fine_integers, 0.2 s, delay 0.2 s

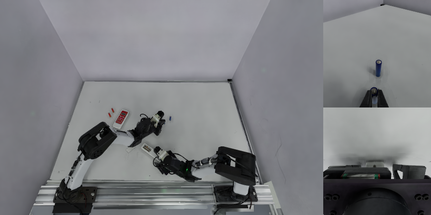R 178 -22 14, 52 56 -65, -74 67 -1, 68. L 403 -38 41, 63 -69 -35, -74 -68 1, 9. Camera -116 -25 964, 56 -1 -83, -1 -100 0
17825,-2199,1429,-9432,21087,4253,6832,40293,-3828,4120,20685,-9016,14323,885

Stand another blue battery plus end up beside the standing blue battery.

17825,-2199,1429,-9413,21100,4255,6796,40155,-3653,2342,20928,-9134,14088,224
